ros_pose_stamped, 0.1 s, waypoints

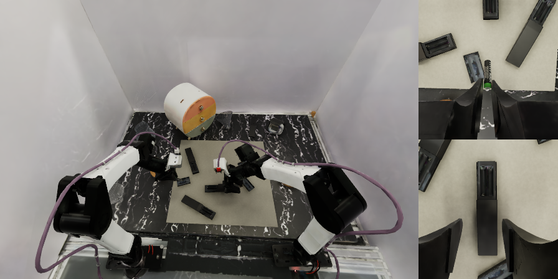R 267 -44 58, -1 73 -69, 100 -1 -2, 56. L 281 173 108, -2 -74 -68, -100 1 2, 9. Camera -81 8 817, 62 2 -78, -1 -100 -3
right_pose: {position: {x: 0.2672, y: -0.0438, z: 0.0584}, orientation: {x: -0.655, y: -0.644, z: -0.274, w: 0.285}}
right_gripper: {position: 0.0562}
left_pose: {position: {x: 0.2810, y: 0.1727, z: 0.1084}, orientation: {x: 0.646, y: -0.648, z: 0.276, w: 0.293}}
left_gripper: {position: 0.0094}

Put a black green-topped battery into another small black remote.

right_pose: {position: {x: 0.2699, y: -0.0380, z: 0.0552}, orientation: {x: -0.615, y: -0.621, z: -0.341, w: 0.345}}
right_gripper: {position: 0.0556}
left_pose: {position: {x: 0.2724, y: 0.1161, z: 0.0947}, orientation: {x: 0.639, y: -0.642, z: 0.300, w: 0.299}}
left_gripper: {position: 0.0000}
